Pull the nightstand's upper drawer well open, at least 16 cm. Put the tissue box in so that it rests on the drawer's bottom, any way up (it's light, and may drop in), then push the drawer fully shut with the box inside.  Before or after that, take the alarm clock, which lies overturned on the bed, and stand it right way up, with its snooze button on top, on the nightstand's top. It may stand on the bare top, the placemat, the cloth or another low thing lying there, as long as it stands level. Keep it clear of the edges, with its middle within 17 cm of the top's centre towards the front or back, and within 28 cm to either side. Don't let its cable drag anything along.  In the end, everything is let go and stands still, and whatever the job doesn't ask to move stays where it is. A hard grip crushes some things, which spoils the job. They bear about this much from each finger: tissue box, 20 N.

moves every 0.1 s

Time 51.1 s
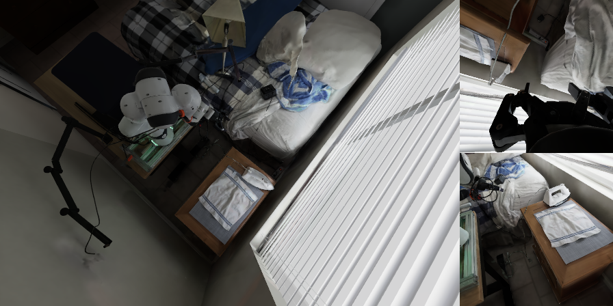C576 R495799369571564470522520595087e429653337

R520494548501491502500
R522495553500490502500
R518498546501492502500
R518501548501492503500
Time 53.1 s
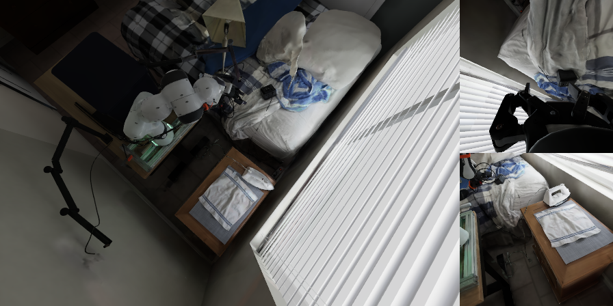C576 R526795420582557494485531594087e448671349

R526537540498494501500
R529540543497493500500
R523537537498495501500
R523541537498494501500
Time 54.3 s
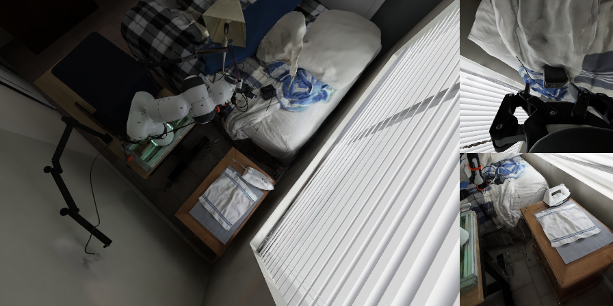C576 R547809440586551501477538589087e459694359

R506535520499496502500
R503533519499496502500
R502532518499496502500
R501532517499496502500
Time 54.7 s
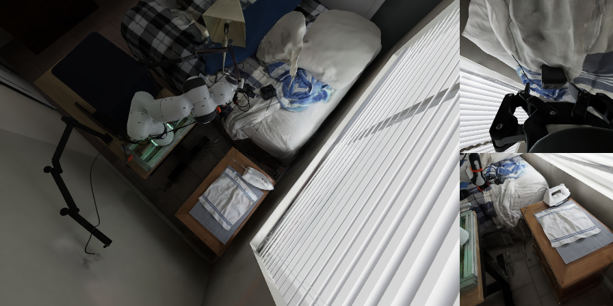C576 R549811442587550502476539589087e460698361

R501532517499496502500
R499531515499497503500
R497530514499497503500
R495528512499497503500
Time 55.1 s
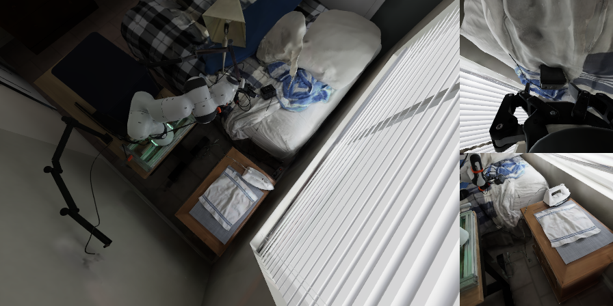C576 R551812443587550502475540588087e460700362

R494527511499497503500
R494527511500497503500
R494526511500497503500
R495523509
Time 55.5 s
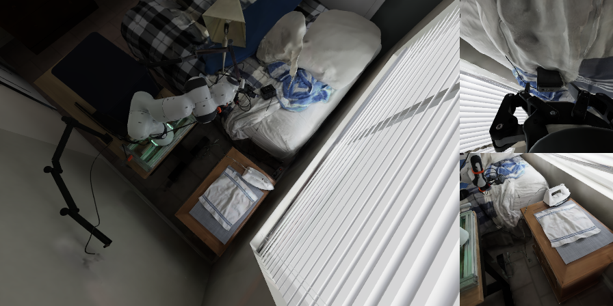C576 R550816444586551504473540588087e461702363

R497516507
R499508504
hold
R501497499
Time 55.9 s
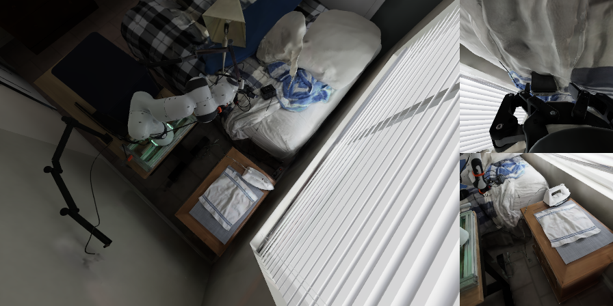C576 R549820446585552504472539587087e461705365

R501496498
R499497498
R498497498
R498497498
R498497498
R498497498
R498497498
R498497498
R498498498
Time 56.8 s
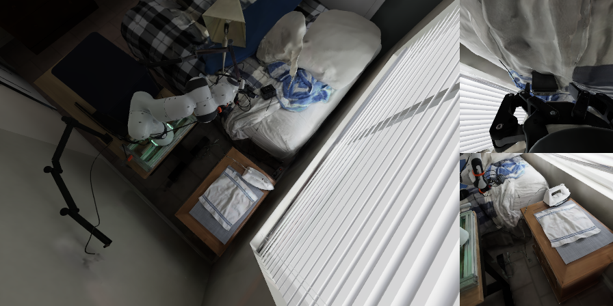C576 R550819446585552504472539588087e461704365

R497498498
R497499499
R498499499
hold
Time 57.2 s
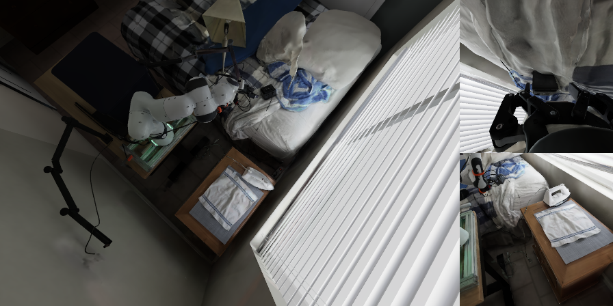C576 R549819446585552505471539587087e461704365

hold
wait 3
R507504502500501501500
R514508502500502503500
R522511504500502503500
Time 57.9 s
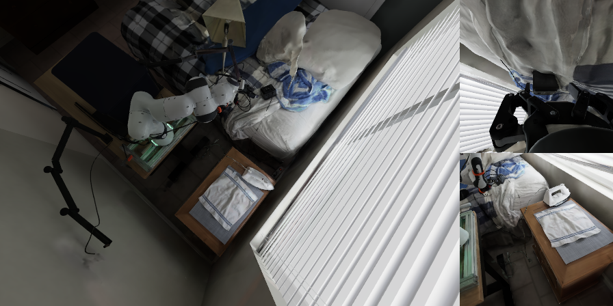C576 R550818446585552505472538588087e461704365

R527515505500502504500
R530518506499501504500
R531521507498501503500
R530521509498501503500
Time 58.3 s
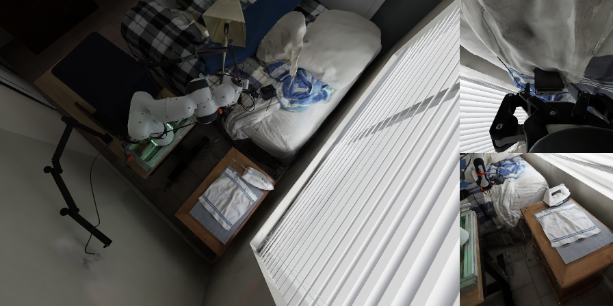C576 R557818446585553506471537589087e461707365

R527519510498501503500
R524518510498501502500
R518516509498501502500
R515515508497501502500
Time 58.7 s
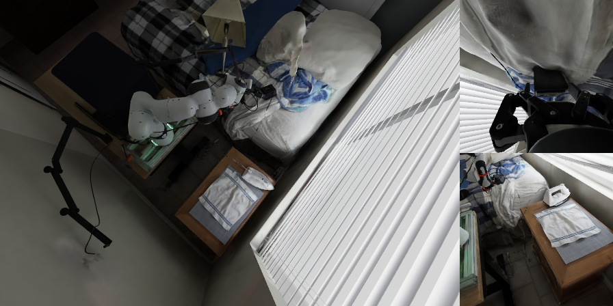C576 R562819448585553506471536589087e462712367

R514515506497501502500
R515515505497502502500
R516515504497502502500
R516515503497502502500
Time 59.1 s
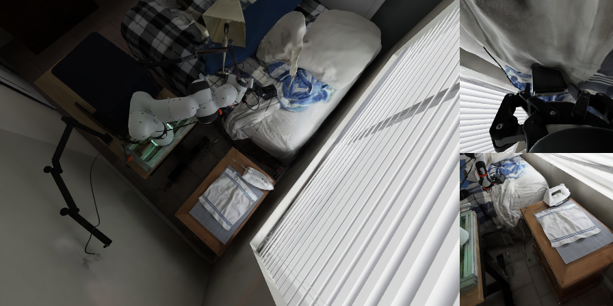C576 R565819450585553506471536589087e461714368

R514516502497501503500
R512516501497501503500
R509516500497502503500
R508515499498502502500
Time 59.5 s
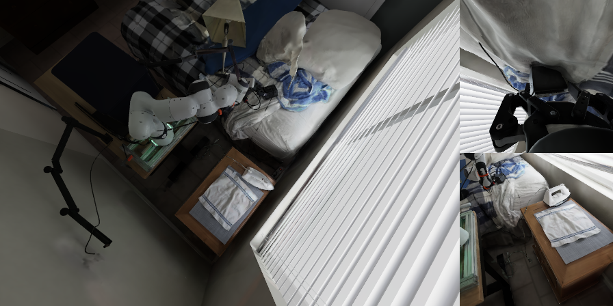C576 R566819451584553506471536589087e461716369

R506515499498502502500
R506515499498502502500
R506513499498501502500
R507507498
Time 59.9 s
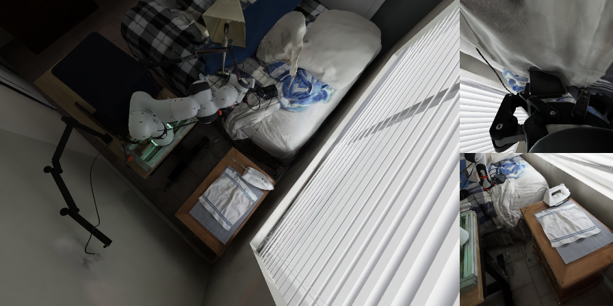C576 R567823450584555504471537588087e461718370

R506502500
R500500500
hold
hold
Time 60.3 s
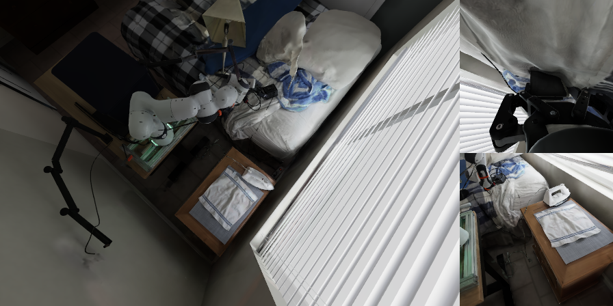C576 R567823450584555504471537588087e461719370

hold
R501498500
R503496501501501501500
R505496502
R508495503
R510494504
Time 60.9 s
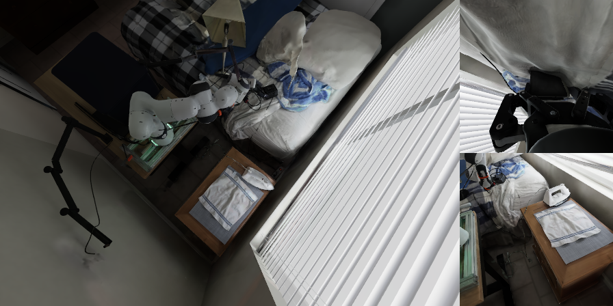C576 R568823450583556503472537589087e461720371

R511493504
R510494504
R507494503
R506494502
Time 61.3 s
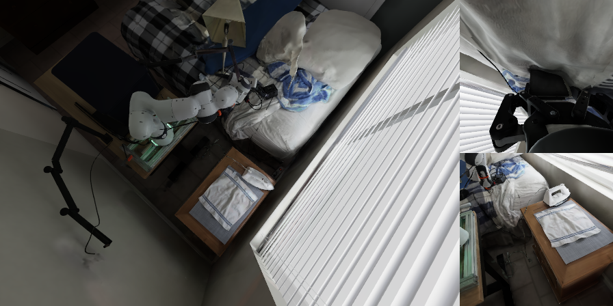C576 R570823451583556503472536589087e461721371

R504494502
R503494502
R503493502
R503494502
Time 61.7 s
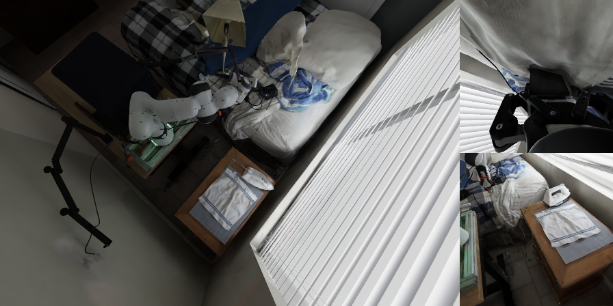C576 R570823451583556503472536589087e461722371

R502495501
R501496500
hold
hold
hold
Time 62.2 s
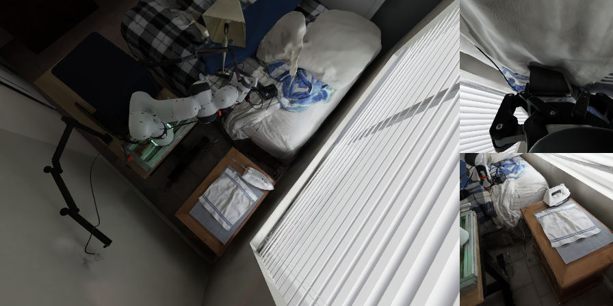C576 R571822452583556504472536589087e461721372

R500499499500500500460
R500499499500500500460
R499500500500500500460
R499500500500500500460
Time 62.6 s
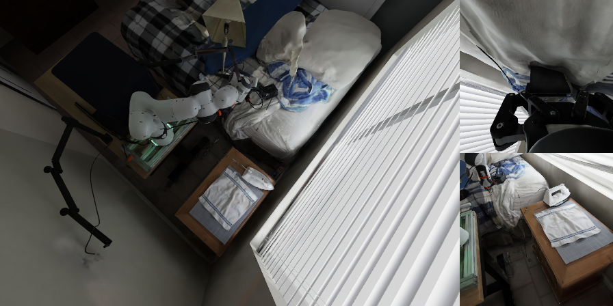C576 R571822451583556504472536589085e461721372

R499500500500500500460
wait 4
R490492496
R482484492
R471474482496501492490
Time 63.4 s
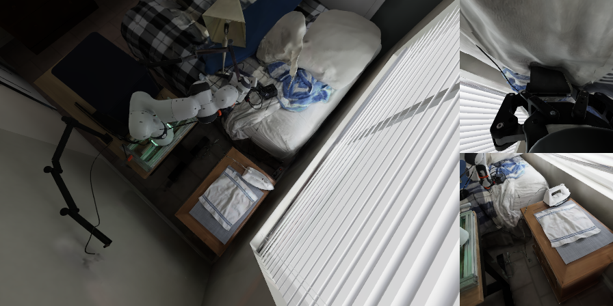C576 R570822451583556504471536589085e461721371

R462465472494503485490
R457456462490504478490
R453450455489503474490
R452444448487503472490
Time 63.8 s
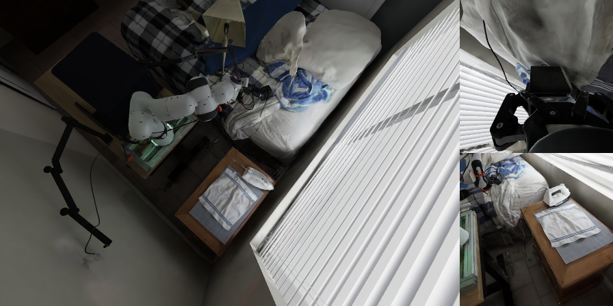C576 R558815443590542494482550585085e460707369

R465452460491501478490e487443505
R464448461491501478490e483445510
R464442460489501478490
R458435454486502477490
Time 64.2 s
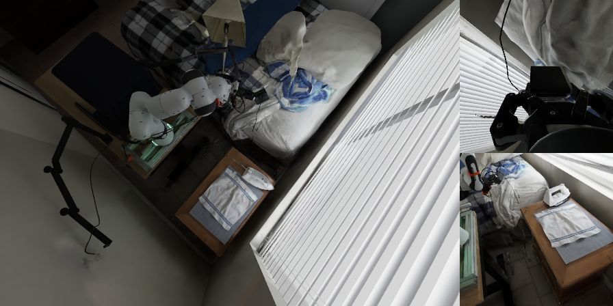C576 R548806430596524486496563578085e458696370

R466446467490500483490
R465446464490501486490
R466442459488502487490
R464436450485504488490
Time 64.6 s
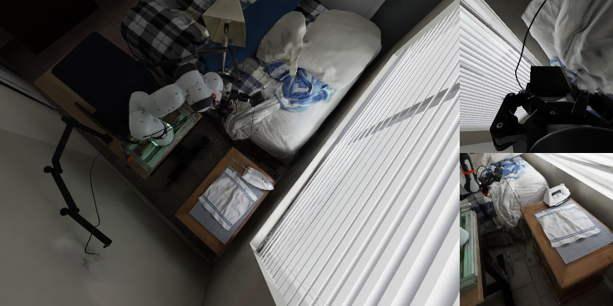C576 R540797420597512481504571570085e455688371

R461432447483505490490
R470444463487502493490
R473442463487502496490
R474439459485503499490
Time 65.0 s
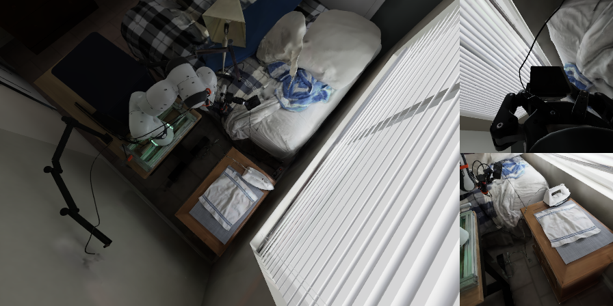C576 R531784404596504474512581557085e448674369

R474434450482505502490e450435487
R480444462487503501490e457446490
R481442461487503504490
R482441458486504508490
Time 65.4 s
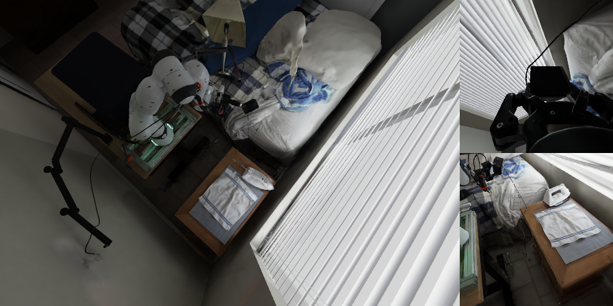C576 R526773392594503467513588546085e440663367

R483436449483505511490
R484430444482505514490
R487441460487503510490
R487440460487503510490
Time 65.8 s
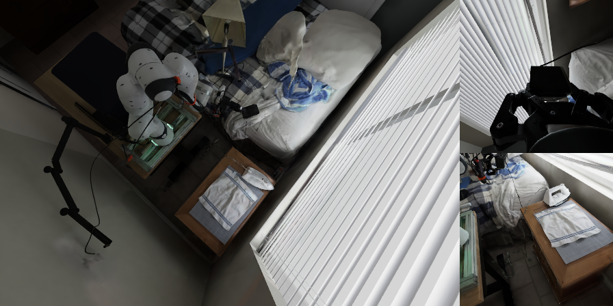C576 R522758375590512458501595530085e420647361

R487440458485503513490
R488437450483504516490
R490432442483504517490
R492443457487503511490
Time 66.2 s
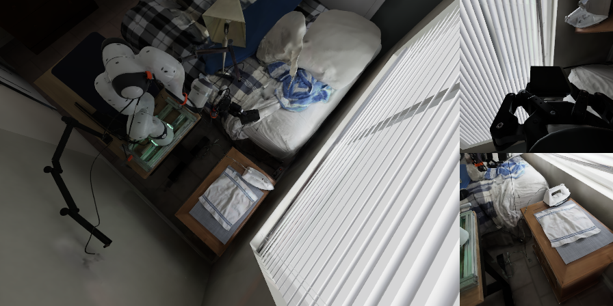C576 R521748363585521452486597519085e402639359

R490444455487503511490
R488448452487503513490
R487447443486503515490
R486450442488503513490
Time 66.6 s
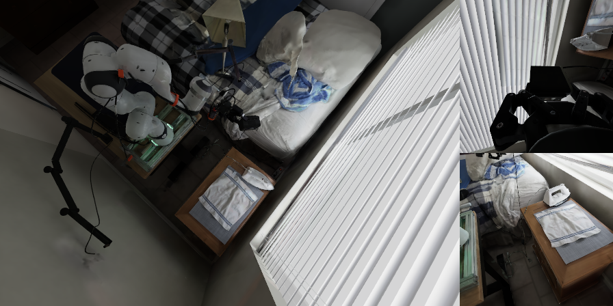C576 R518734346578529444470595508085e384637358

R484455446489502511490
R482462452490502510490
R485472466492501507490
R484478467493501506490
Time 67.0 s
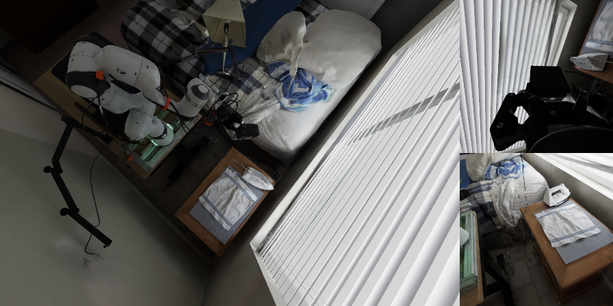C576 R514726332573533440461592502085e374637358

R482482464494501506490
R479483458494502507490
R482484464495502506490
R480487464495502506490
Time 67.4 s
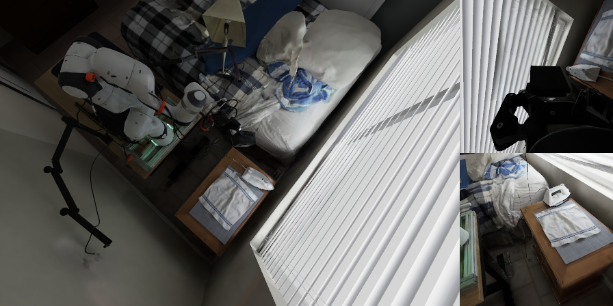C576 R509725321569537438454589501085e369638358

R478492464496502506490
R475496460496502507490
R479495466496502506490
R478498466496502506490
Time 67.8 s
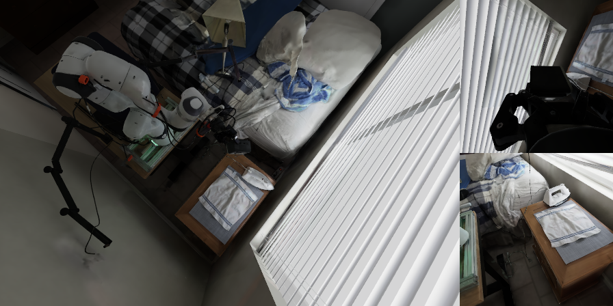C576 R503726311564541435447585502085e366638359

R478502466497502507490
R475507463497502508490
R479504468497502507490
R479508468497502508490
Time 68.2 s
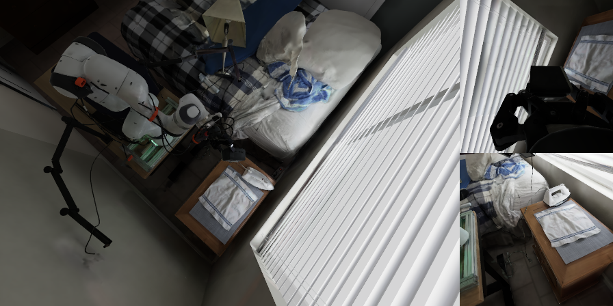C576 R496731302558547433441580505085e365638358

R480511469497501509490
R478516466497501510490
R482513471497501508490
R484518470497501509490
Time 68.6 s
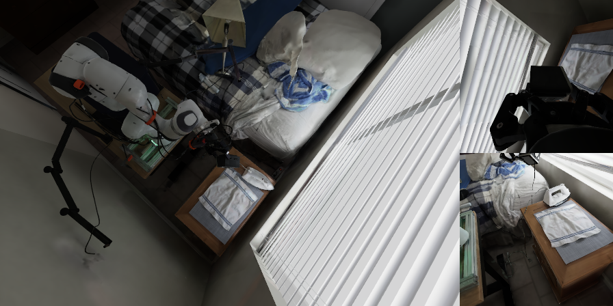C576 R490737295552552432434575507085e366638358

R485522470498501511490
R484527467498501513490
R488523471498500511490
R490525471498500511490
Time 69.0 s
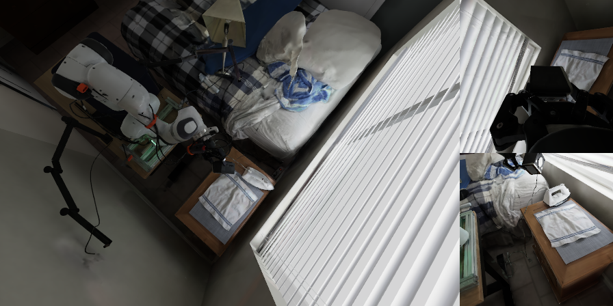C576 R484745288544557431427567509085e371637356

R491528471498500512490
R491531468498500513490
R496525471498500511490
R498527470498499512490
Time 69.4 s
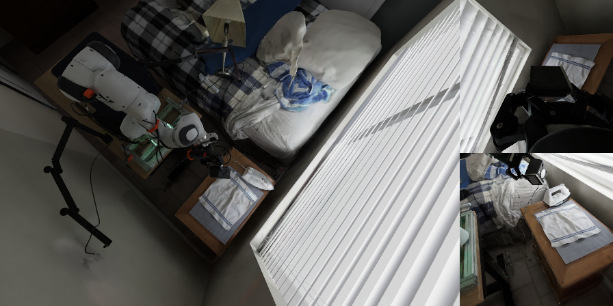C576 R479755283536563431420559512085e377637352

R499530469498499513490
R498535467498499514490
R499529470498500512490
R500532470497500512490
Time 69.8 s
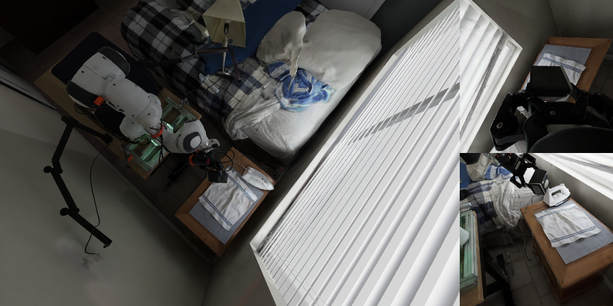C576 R476764278528568432413548513085e387637346

R501535470497499513490
R500539469497499515490
R502533472497499513490
R503536471498499513490
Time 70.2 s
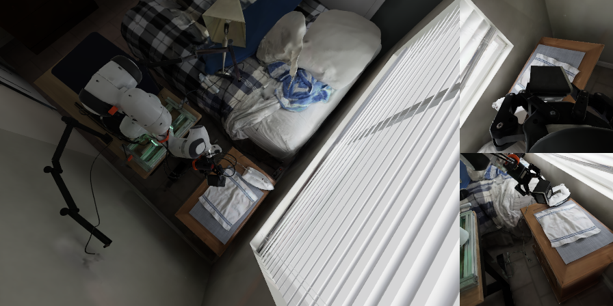C576 R474775273519571432408537513085e397639340

R504538471498499513490
R503542470498500515490
R503536474498500513490
R504539475498499513490
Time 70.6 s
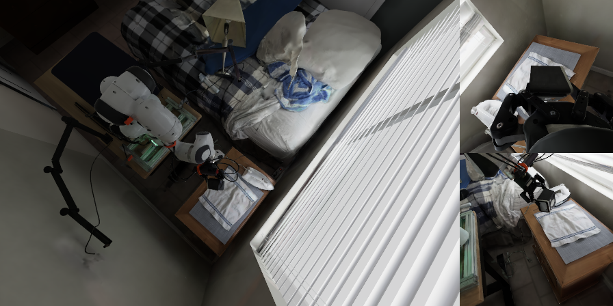C576 R473785269512573433405527513085e407642334

R505541475498499513490
R505543474498499514490
R506538476498499512490
R507535478498498511490
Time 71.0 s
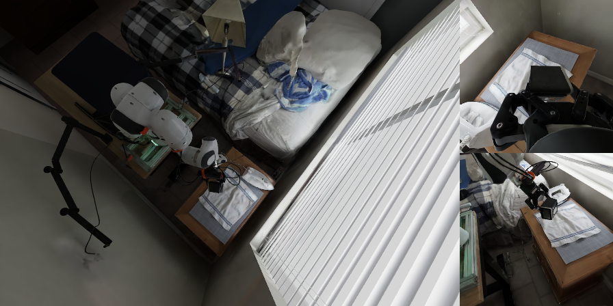C576 R472797265503574433402514512085e418649328

R508531480498498510490
R507527481498498509490
R507523483498498508490
R506519484497499507490
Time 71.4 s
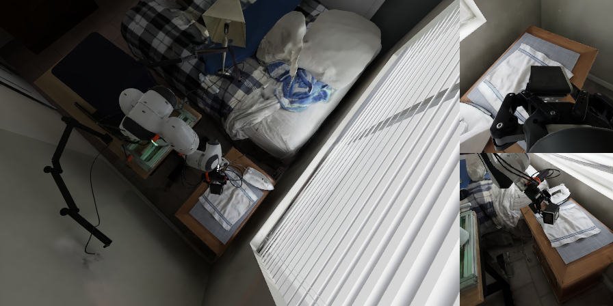C576 R473805262498575434401507511085e425654324

R505515485497499506490
R505512487497499505490e511514488
R505511488497499505490
R505510489497499505490
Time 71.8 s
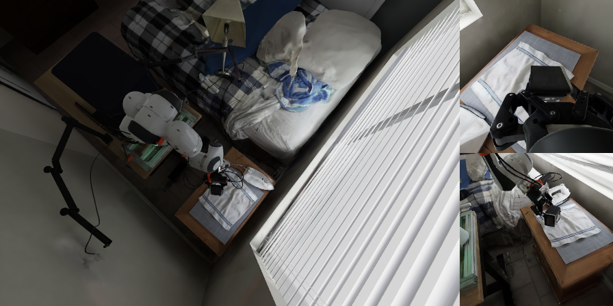C576 R474809261495575434401503511085e428658322

R505511489498499504490
R504509490498499504490
R504506491498499503490
R503504491498499502490
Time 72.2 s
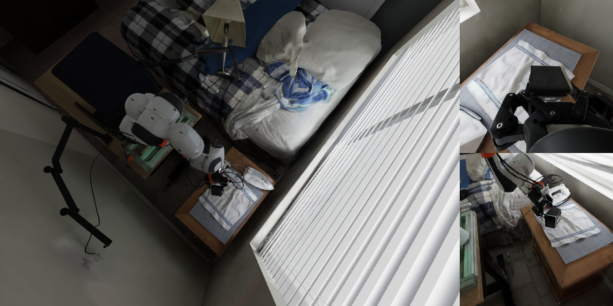C576 R474811260494575434401501510085e429659321

R503502492
R503501492
R503500492
R503500493
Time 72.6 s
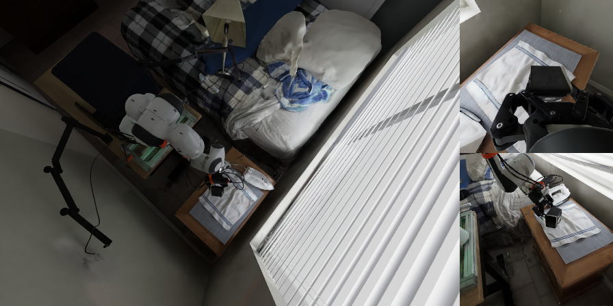C576 R474811259493574433401500510085e430660320

R502501495
R502501498
hold
hold
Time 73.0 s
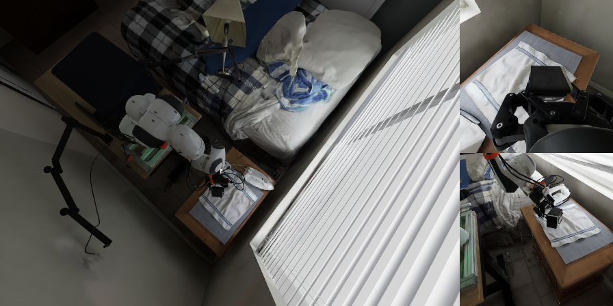C576 R475811258493573432401500510085e430661319

hold
hold
hold
hold
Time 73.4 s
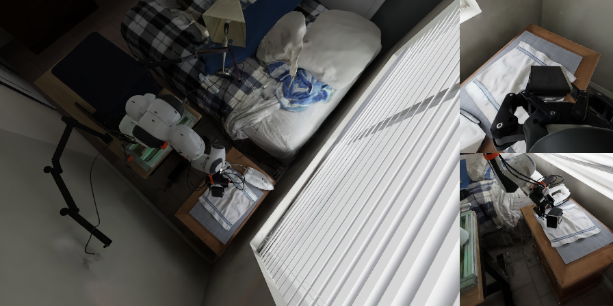C576 R475811258493573432400499509085e430661319

hold
hold
hold
hold
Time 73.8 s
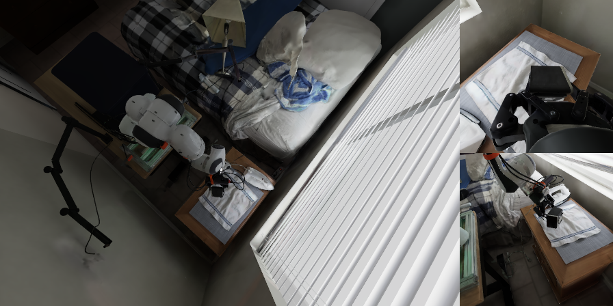C576 R475811258493573432400499509085e430661319

hold
hold
hold
hold
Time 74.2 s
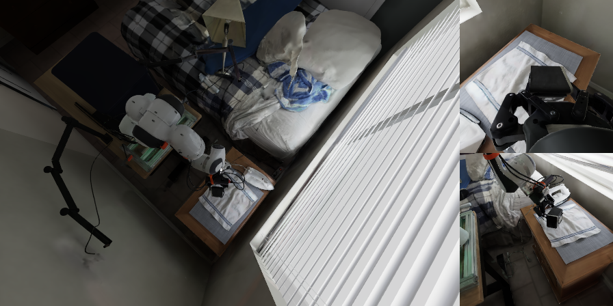C576 R475811258493573432400499509085e430661319

hold
hold
hold
hold
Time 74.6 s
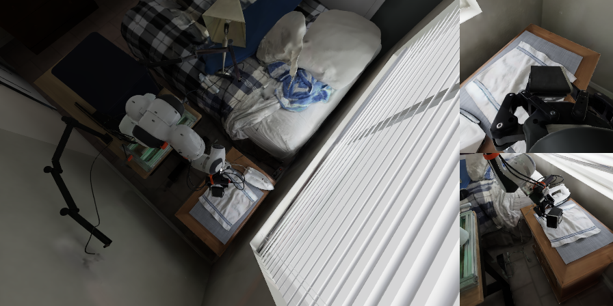C576 R475811258493573432400499509085e430661319

hold
hold
hold
hold
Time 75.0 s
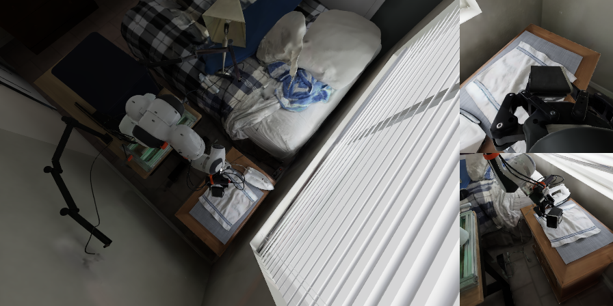C576 R475811258493573432400500510085e430661319

hold
hold
hold
hold
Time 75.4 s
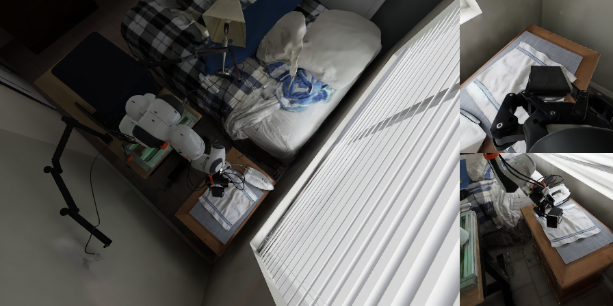C576 R475811258493573432400500510085e430661319

hold
hold
hold
hold
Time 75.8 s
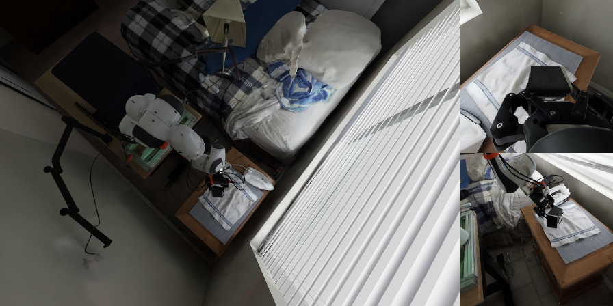C576 R475811258493573432400500510085e430661319

hold
hold
hold
hold
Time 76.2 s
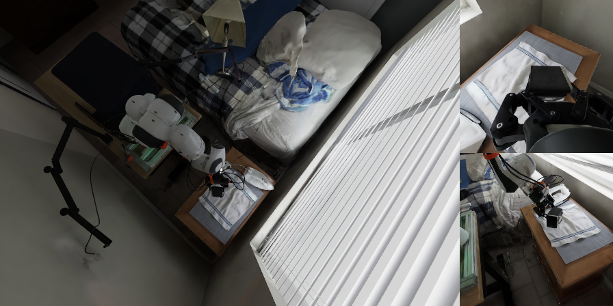C576 R475811258493573432400500510085e430661319

hold
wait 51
R503504504
R505507509
R508511513499500501490
